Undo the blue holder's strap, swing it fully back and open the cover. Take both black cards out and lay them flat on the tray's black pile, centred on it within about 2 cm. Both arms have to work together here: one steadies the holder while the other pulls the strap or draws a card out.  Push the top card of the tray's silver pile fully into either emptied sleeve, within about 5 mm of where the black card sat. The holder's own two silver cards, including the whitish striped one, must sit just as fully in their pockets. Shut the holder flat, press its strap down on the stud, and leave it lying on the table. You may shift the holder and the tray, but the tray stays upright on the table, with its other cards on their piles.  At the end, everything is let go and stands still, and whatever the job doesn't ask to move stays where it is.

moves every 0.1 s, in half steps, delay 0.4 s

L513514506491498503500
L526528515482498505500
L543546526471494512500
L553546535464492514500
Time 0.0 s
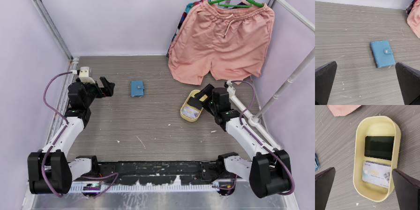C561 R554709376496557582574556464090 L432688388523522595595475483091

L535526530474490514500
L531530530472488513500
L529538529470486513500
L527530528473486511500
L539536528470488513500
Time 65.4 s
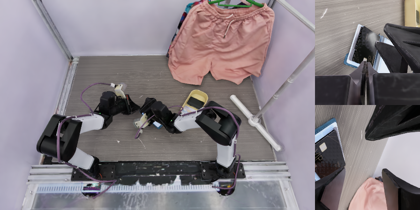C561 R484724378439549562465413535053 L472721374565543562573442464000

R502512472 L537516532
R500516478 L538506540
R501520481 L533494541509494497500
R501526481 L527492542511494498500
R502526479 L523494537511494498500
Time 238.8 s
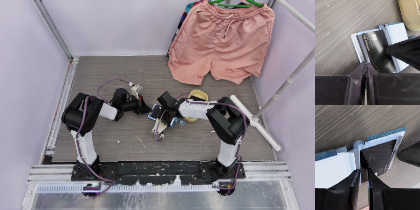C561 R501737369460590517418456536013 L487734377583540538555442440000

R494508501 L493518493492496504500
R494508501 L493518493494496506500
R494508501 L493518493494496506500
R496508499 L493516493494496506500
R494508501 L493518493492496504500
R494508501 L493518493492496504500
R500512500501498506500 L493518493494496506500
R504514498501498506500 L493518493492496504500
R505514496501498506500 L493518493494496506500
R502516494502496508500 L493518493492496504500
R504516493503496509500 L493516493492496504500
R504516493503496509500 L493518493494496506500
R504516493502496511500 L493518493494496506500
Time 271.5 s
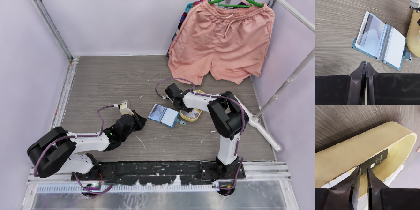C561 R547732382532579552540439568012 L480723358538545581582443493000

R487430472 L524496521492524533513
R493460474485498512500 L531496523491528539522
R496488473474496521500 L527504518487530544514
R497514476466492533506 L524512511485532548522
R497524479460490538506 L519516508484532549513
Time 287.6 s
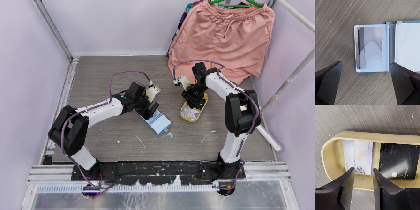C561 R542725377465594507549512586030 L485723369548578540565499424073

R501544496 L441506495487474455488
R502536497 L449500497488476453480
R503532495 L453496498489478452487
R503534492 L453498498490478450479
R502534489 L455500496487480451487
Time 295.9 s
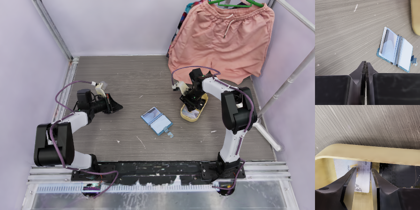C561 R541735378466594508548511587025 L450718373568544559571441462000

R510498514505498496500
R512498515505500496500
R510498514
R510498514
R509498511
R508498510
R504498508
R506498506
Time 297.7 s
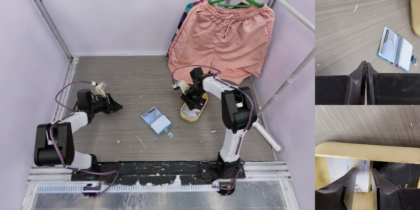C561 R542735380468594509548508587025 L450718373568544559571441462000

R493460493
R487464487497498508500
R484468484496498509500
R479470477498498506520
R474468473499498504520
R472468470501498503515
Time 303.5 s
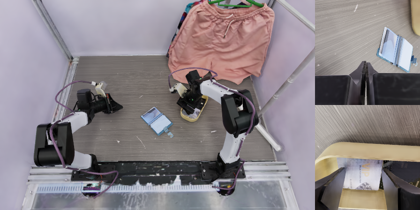C561 R540734376473595512548502588059 L450718373568544559571441462000

R500508500
R500508500
R500506500
R500506500
R500506500
R500506500
R500506500
R500506500
R500506500
R500506500
R500506500
R500506500500500500495
R500506500500500500495
R500506500500500500495
R502506501501500498494
R503506502501500498495
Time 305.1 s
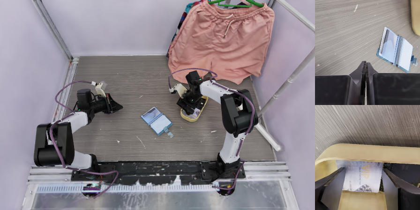C561 R540735376473595512548502588058 L450718373568544559571441462000

R503506502501500498494
R502506504501500498507
R503506502
R502506504
R502504504
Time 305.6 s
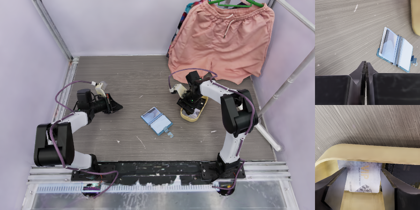C561 R540735376472595512547503588053 L450718373568544559571441462000

R502506504
R502506504
R502506504
R502506504
R503506502
R503506502
R502506504
R503506502
R503506502
R502506504
R502506504
R502496504
R502486504
R502476504
R503468502
R502460504
R502454504
R502456504
R502456508
R501458510
R499458512506500499500
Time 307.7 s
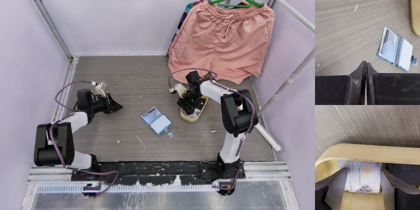C561 R540735375472595511548504588053 L450718373568544559571441462000

R500458514507500500500
R500458514507500500500
R499464512507500500500
R502472508506500499500
R502480504
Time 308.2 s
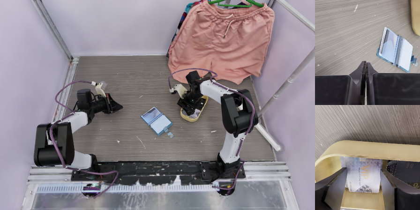C561 R540735374473596509548505588053 L450718373568544559571441462000

R502488504
R501496503
hold
hold
hold
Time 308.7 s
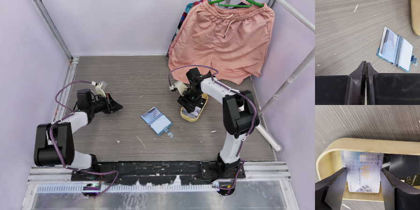C561 R540730376473596511547503588053 L450718373568544559571441462000

hold
R497472501
R497444501
R491426499502508501500
R483422493502514501500
R478448483497530501500
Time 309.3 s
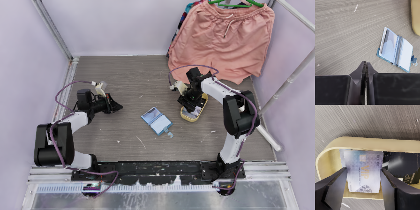C561 R541730376473596512548502588053 L450718373568544559571441462000

R472474477491544499500
R468496476491556499500
R466504480491562499500
R464504486496566499500
R461504491499568502500
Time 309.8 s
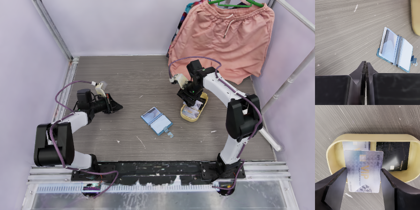C561 R539717378473595518553499585053 L450718373568544559571441462000

R460504495502570501500
R459504497502570501500
R458506498502570501500
R458506501502570501500
R457508503502570501500
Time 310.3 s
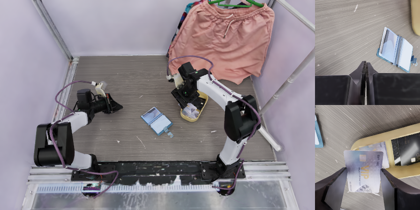C561 R532717373481596520576501565053 L450718373568544559571441462000

R458514501501570498500
R462522496498570496500
R464528493496570495500
R468528491496572495500
R469526492496572495500
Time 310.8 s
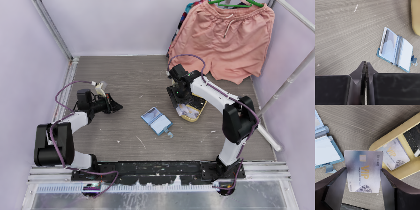C561 R524714372488595529594502534053 L450718373568544559571441462000

R469526492496572495500
R469526492496570495500
R471528490496570492500
R472528488496570492500
R473528490497570491500
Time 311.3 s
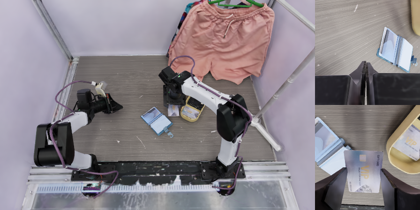C561 R516715370498595531600502499053 L450718373568544559571441462000

R476530486495570489500
R477530487495570489500
R479534488495570489500
R486536488496566488500
R489538491496560488500
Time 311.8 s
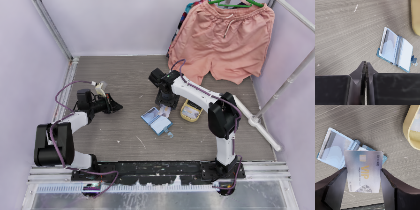C561 R508715369507595529593504464053 L450718373568544559571441462000

R484546494497546486500
R478554500497532486500
R486550500497520486500
R490554501497512486500
R494552501497510486500
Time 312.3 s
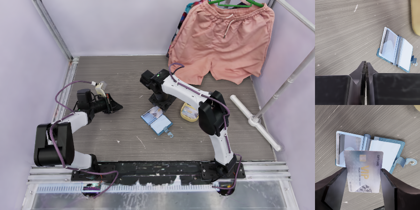C561 R501716368515596524576504435053 L450718373568544559571441462000

R491550506499508487500
R491552506497506486500
R496550502497504486500
R499544502497504486500
R503542499499504487500
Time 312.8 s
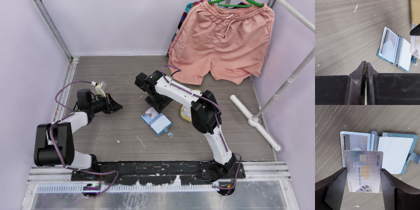C561 R495720369518596522569503428053 L450718373568544559571441462000

R501542503499504487500
R500544500499504487500
R499546502499504487500
R503542499499504487500
R506536499499504487500
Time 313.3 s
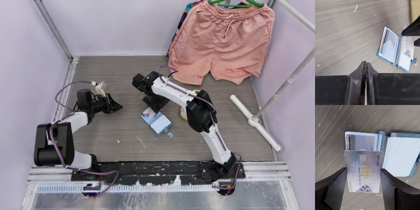C561 R493723370518596521569503428053 L450718373568544559571441462000

R508532498499504490500
R510530499499504490500
R511532498499504487500
R511532498499504487500
R509530497498502489500
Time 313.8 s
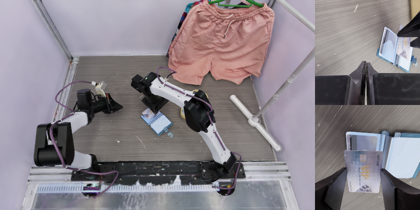C561 R491725371519596521569503428053 L450718373568544559571441462000

R508522496498502492500
R507508497
R506498499
R505498496
R504498498
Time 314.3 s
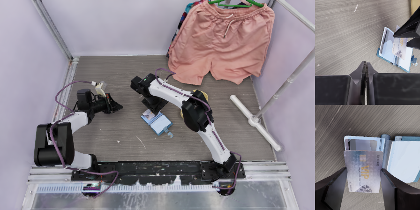C561 R492729371522595520568500427053 L450718373568544559571441462000

hold
hold
hold
R500506500
R500512500500502500500
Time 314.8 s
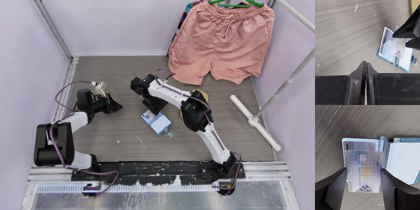C561 R492729371524595521568499426053 L450718373568544559571441462000

R497518501
R497524501500504500500
R499526502
R499530502
R500534500
R500538500
R500538500
R500534500
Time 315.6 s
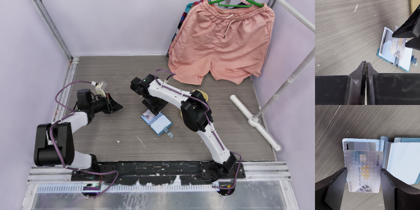C561 R492730371524595521567500426053 L450718373568544559571441462000

R499528502
R499522502
R500520500
R500520500
R500520500
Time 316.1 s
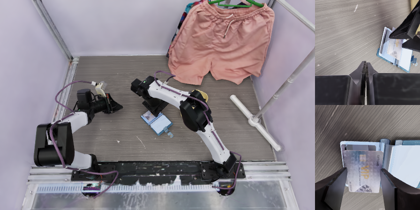C561 R492733371524595520567499425053 L450718373568544559571441462000

R500518500
R501514498
R500506500
hold
hold
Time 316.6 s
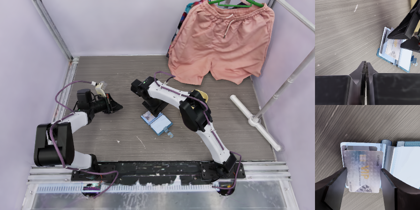C561 R492734371524595520566499425053 L450718373568544559571441462000

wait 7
R501502498498502499514
R501502498498502499513
R501502498500502500510
R494504506
R494504506
R496504507
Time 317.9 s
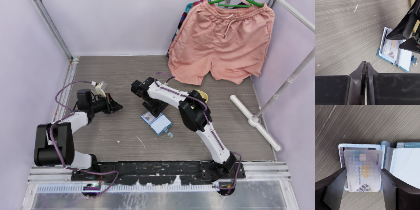C561 R493735370526595519566497425065 L449718373568544559571441462000

R498490503
R499478502
R503462495
R509448489
R511440488
R513434484
R511434488
R506436492504498505500
R502440494503498507500
R501444496503498507500
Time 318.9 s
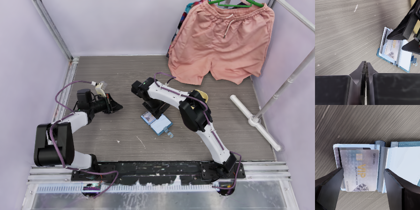C561 R494734369527595518565496424065 L449718373568544559571441462000

R499444497503498507500
R499444497503498507500
R498448499504498508500
R494458501504498508500
R493476503504498505500
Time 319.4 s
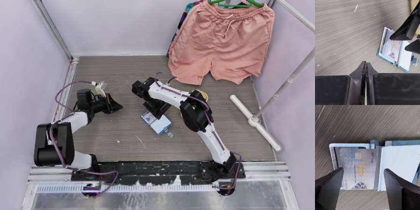C561 R495733368527595518565495424065 L449718373568544559571441462000

R494494501
R494506501
R493506503
R493508503
R494508501
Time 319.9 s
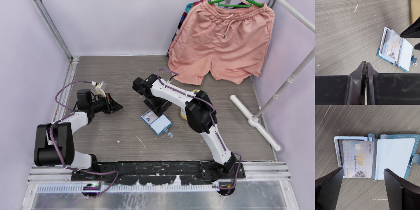C561 R496725368525595520565499424065 L449718373568544559571441462000

R498512499
R498512499
R500512500
R500512500
R500512500
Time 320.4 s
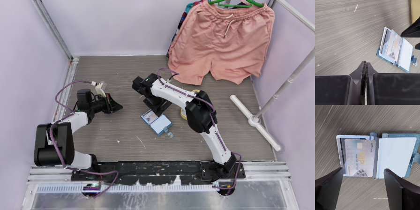C561 R495725368524595521566500425065 L449718373568544559571441462000

R500512500
R500508500
R499504502
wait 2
R501500498502492501500
R502498497504482501500
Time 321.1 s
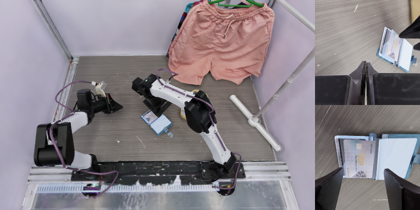C561 R495726368525595520566499425065 L449718373568544559571441462000

R504498493507468500500
R509490489511456498500
R507474493518450502495
R504456501524446507495
R503450507527444506494
R502454511527444506500
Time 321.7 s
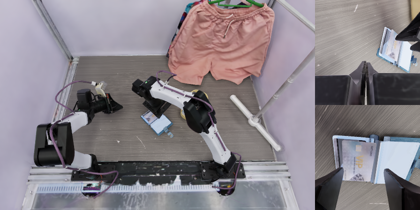C561 R495730367524595521572497431065 L449718373568544559571441462000

R502462511527444503500
R503468509527444503500
R503466507527444503495
R500464507527444506495
R499460509527444506494
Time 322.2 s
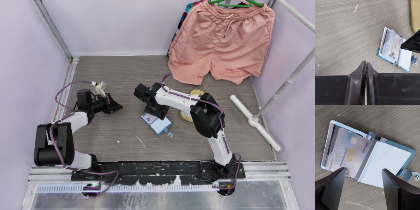C561 R497728363513593533592501460059 L449718373568544559571441462000

R496462509527444506500
R494464508526442508495
R492466504526442508500
R492466502523442508500
R487466501522442510500
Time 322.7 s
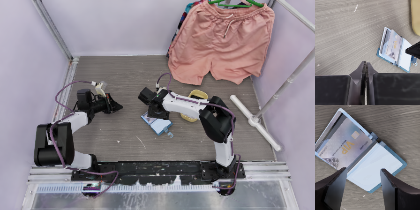C561 R499728362502591542599503489053 L449718373568544559571441462000

R484466502523442513495
R484468502523440513495
R486468503523440513494
R483466503523440513500
R484466506523442513500
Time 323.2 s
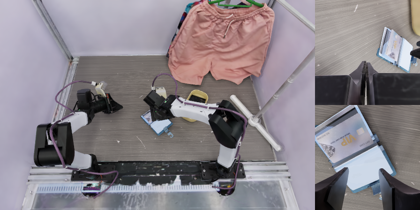C561 R500726361487587548597502523049 L449718373568544559571441462000

R486468507523442513500
R487470508528448504500
R487470508533452498500
R486470510529466500500
R486470510521478504500
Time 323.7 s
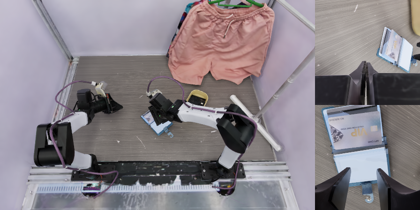C561 R500726358468583546582500558043 L449718373568544559571441462000

R487470508516488508500
R491472506512494511500
R492472504511496509500
R492474504509498511500
R492474504508500510500
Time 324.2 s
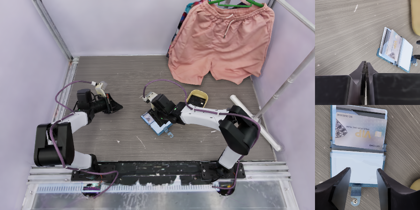C561 R500726359463580547569490572043 L449718373568544559571441462000

R492484504504500508500
R496496502
R498504499
R501506498
R502506497
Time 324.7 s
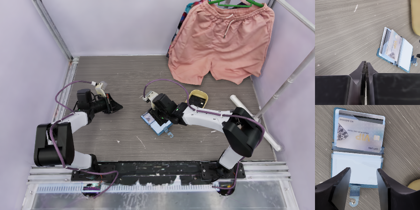C561 R499722360459576550568490573043 L449718373568544559571441462000

R502506497
R501506498
R501506498
R501506498
R501506498
R503506499
R501504498508490491495 L529506500
R502504497518480483495 L558512500
R502504497525474481494 L582518499
R503500502528474480500 L592526496
R502492511531476482500 L585532502496492499500
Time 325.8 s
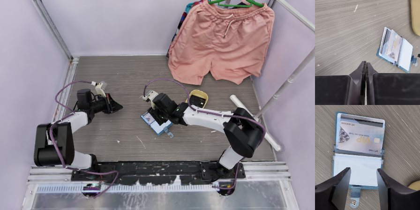C561 R498722360458576550568490573041 L449718374568544559571441462000

R501484517527484489500 L555526508497488501500
R498482518529482488500 L554524512498488499500
R497480515533478486500 L557522512500486500500
R498480513532480488500 L554522509498488499500
R497480512534476484500 L548530510498490499500
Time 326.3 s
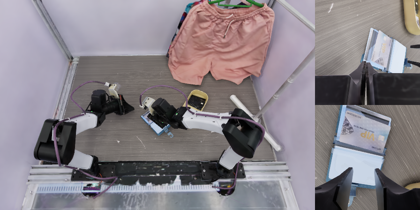C561 R499725358458576550554477581036 L466720372571544556569442458000

R496476517539474485500 L532530521501490498500
R495472518543470483495 L523536527503490499500
R493472517545466479495 L520534528504492498500
R492470519547466481495 L515514524507494497500
R491468521547464481500 L511498524508494496500
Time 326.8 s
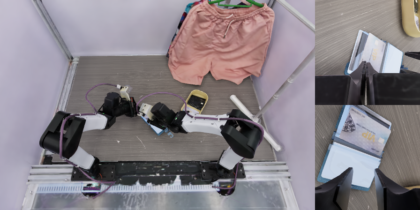C561 R499726357458574553539462584036 L477725371570546556570442460000

R492470519548464482500 L507486522508494496500
R491468521548464482500 L507486519508496496500
R488466518548464482500 L507490514507496497500
R487464520547464483500 L506490513505496496500
R485464519547464483495 L505494511
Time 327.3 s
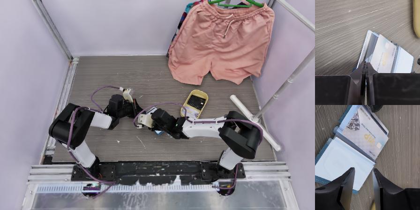C561 R499727357456569557514443581030 L479731373568547557572442463000

R489468517547466483495 L503498507
R487468516545466482494 L502500504
R486470514545466482500
R486472514542470484500
R485478512536472486500
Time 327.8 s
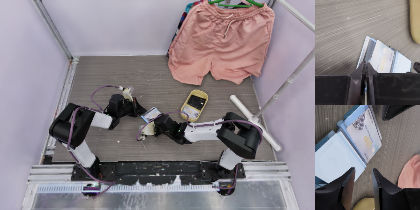C561 R498728358451563560487427567027 L480730375567544559572442462000

R486494510526482491500
R484508509518488495500
R487518508510494499500
R489520505507496500500
R489506505505498503500
